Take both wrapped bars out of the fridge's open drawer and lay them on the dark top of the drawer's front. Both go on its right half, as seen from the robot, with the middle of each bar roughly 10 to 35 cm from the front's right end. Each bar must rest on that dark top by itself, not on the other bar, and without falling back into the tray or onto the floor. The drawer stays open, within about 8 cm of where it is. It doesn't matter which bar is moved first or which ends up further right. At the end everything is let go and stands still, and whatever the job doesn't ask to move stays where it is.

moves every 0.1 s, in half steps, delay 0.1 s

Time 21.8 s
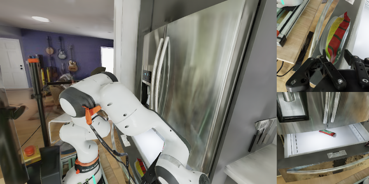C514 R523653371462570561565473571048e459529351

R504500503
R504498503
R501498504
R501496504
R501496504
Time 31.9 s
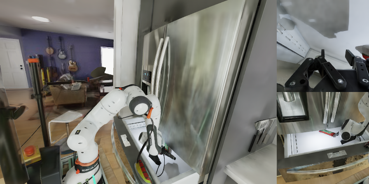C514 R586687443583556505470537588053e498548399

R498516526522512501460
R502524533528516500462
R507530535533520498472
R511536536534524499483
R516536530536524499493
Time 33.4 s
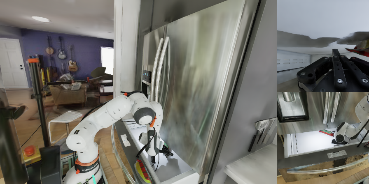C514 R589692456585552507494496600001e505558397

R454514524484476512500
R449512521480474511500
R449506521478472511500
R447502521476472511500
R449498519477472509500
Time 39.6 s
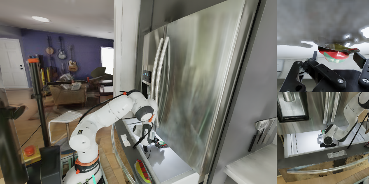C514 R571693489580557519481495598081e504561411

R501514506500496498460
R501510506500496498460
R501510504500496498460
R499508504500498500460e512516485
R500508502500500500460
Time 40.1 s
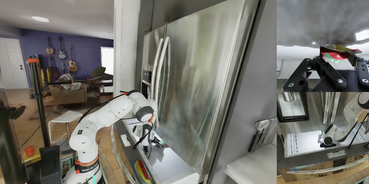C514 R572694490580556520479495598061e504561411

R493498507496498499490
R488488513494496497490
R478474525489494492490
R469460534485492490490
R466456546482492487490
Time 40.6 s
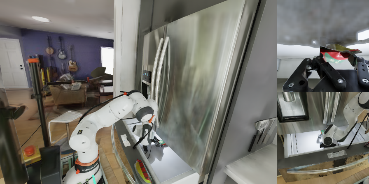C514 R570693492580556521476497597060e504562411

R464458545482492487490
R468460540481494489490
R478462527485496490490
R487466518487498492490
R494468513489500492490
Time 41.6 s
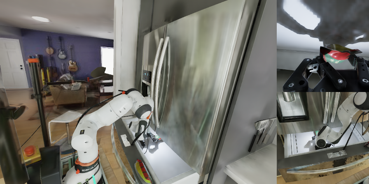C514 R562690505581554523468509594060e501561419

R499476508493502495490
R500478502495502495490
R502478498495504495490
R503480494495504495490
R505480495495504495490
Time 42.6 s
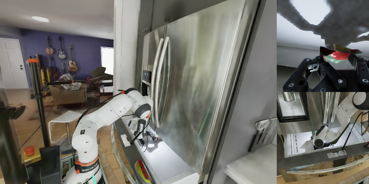C514 R562687507582553521468513594060e500561420

R499496494
R497498494
R495500493
R497502494
R499500496
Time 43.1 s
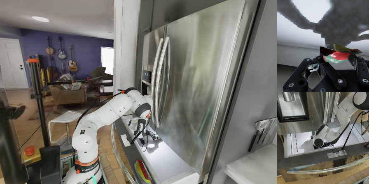C514 R562686507582553520468513594060e500560420

hold
hold
hold
hold
hold
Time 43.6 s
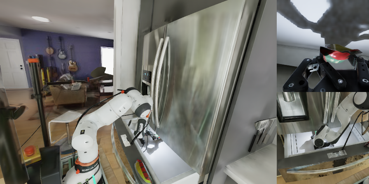C514 R562686507582553520468513594060e500560420

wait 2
R489502521496496499490
R480502542492492499490
R466502568486486500490
R458500589482482502490
R469500579486486502490
R468508574485486508490
R467516566482486514490
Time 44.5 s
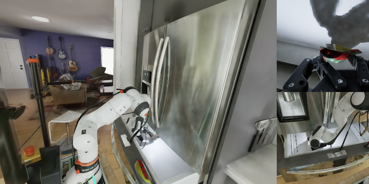C514 R555685516581555522462520590060e498560424

R463516549481490524490
R459510537484496528490
R455496522488502529490
R450480511492504529490
R447466501494506527490
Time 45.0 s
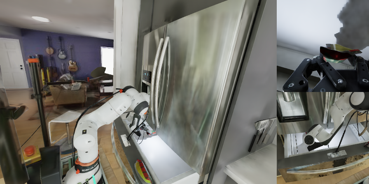C514 R546685521572567517457524587060e496559426

R445454492496508526490
R438446483496508526490
R431442476496510526490
R419432469496514526490e458426470
R412424464495518525490e447418471
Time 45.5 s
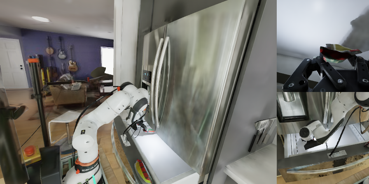C514 R534678520561579510461519590060e493551422

R407412455495522524490
R406402449495524520490
R410396437494528515490
R415394426492530511490
R423394417491534507490
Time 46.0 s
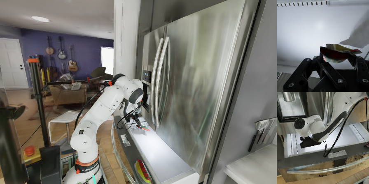C514 R515663513547588498474516595060e482537417

R427396411492536503490
R436400407490538497490e348410463
R443406403491540493490e322416472
R456416407490542485490
R466424411491542481490
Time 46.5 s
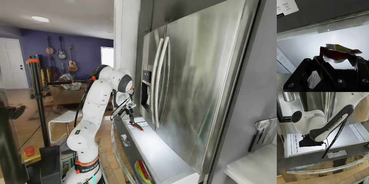C514 R499649496538591482497521598060e463523410

R485440435493532479490
R491448436493534477490
R493452434491536475490
R492454428492540471490
R490452428490540466490
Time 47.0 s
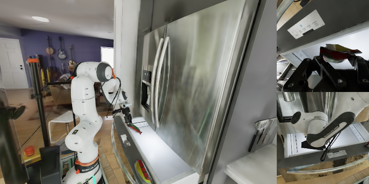C514 R492642480538586465525527593060e434517410

R487458430493540465490
R487462432493540463490
R493470432495540463490
R495478435495540463490
R496488439497540463490
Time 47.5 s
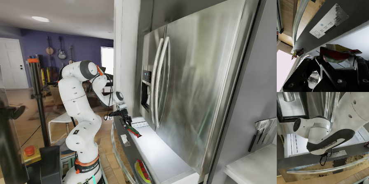C514 R489639462542574447554526580060e415519412

R498496441497540463490
R504504444497540465490
R508512445497540465490
R514520445501540466490
R515524448502540468490
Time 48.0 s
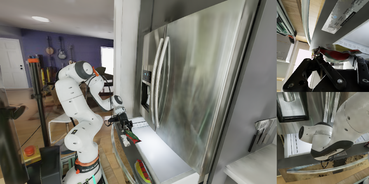C514 R489641446541562433579513560060e408522416

R512516471503526476490
R514522486507522481490
R514528498510518485490
R514532502512516487490
R515530506512514489490
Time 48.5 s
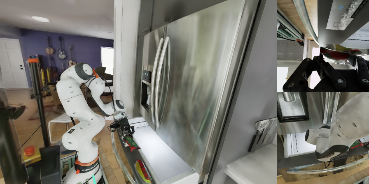C514 R491646434535556425591501542060e406526422

R512530518511510491490
R510528528511506495490
R507526535510502497490
R507522537508502497490
R507522539508500499490
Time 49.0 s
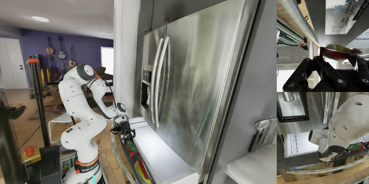C514 R492651430530556423594496534060e406528427

R508522542510500499490
R508520544510500499490
R508514545510500499490
R506508545508498501490
R505504549508496501490
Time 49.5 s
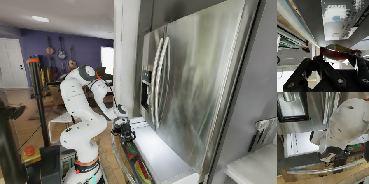C514 R493654428528557423595494530060e407530430

R505502551508494501490
R507500553508494501490
R507500553508494501490
R506498545508494501490
R504498531506496501490
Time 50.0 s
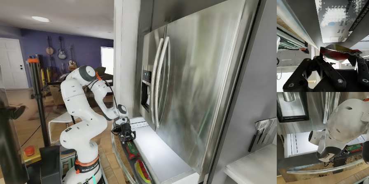C514 R493655432529558424595493531060e407530431

R500500516
R497500504
R496502497
R497502495
R497502495
R497502495
R497502495
R497502495
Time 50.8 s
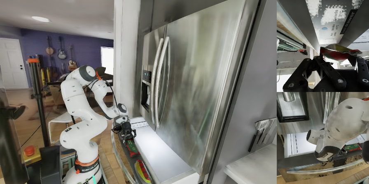C514 R494654435530560426594492532060e407530431

R499500496
R499500496
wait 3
R502508498
R502516498
R502520500
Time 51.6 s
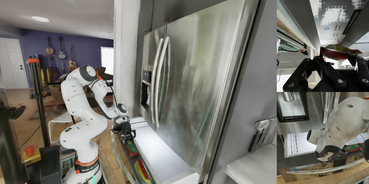C514 R493655435530560426594493532060e408530431

R502522500
R502518500
R502518500
R502518500500500500528
R502516500500500500528
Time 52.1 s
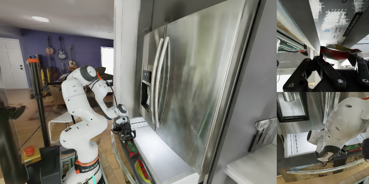C514 R493656435529560426594494532060e408530431

R502516500500500500528
R502512500500500498521
R502504502500500498511
hold
R499486506
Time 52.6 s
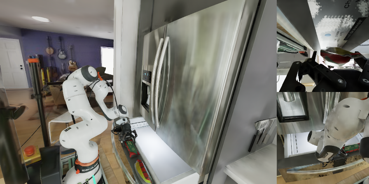C514 R493658434529560426594494533088e409530432

R497476508
R494458515
R489440521
R481420534499500504500
R475404549501500510500e498468439
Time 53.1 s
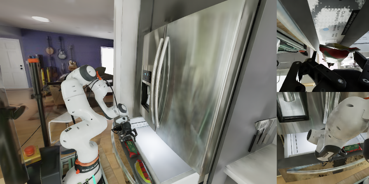C514 R493654435530560426594493532088e408529430

R474398559505502523500e521460434
R475398563510504534500
R477408562515506540500
R478420558516508547500
R477434549516508545500
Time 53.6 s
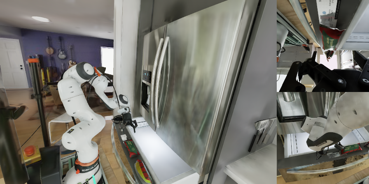C514 R491638444522566428595503532088e410524421

R476444543515506540500
R478460531510504530500
R477472521505502519500
R478482513500502512500
R479484509499500508500
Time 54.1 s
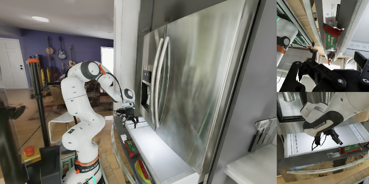C514 R491632450508574433594517530088e419520417

R483484508e494500497
R483484508
R487484506
R493488505
R500492500
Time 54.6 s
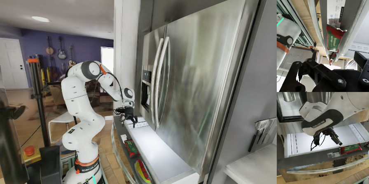C514 R488630451505574433593521530088e420520416

R502496498
R503498496
R503500496
hold
hold
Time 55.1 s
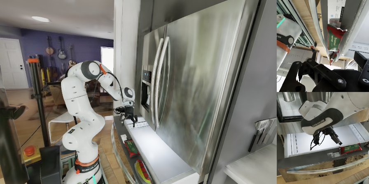C514 R488630451505574433593521530088e420520416

hold
hold
hold
hold
R500504498
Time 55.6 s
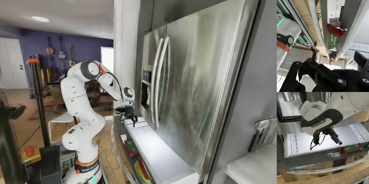C514 R488629451505574433593520530088e419520416

R500504498
R500504498
R500504498
hold
hold
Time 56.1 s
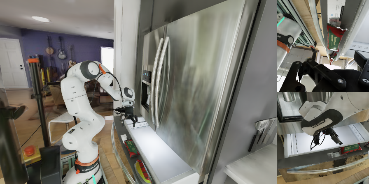C514 R488629451505574433593521530088e419520416

hold
hold
hold
hold
hold
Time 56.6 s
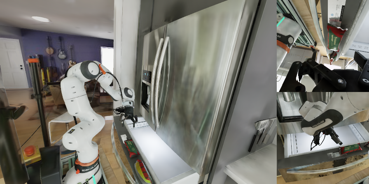C514 R488629450505574433593521530088e419520416

hold
hold
hold
hold
hold
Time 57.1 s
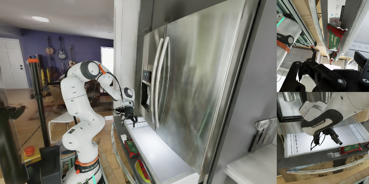C514 R488629451505574433593521530088e419520416

done
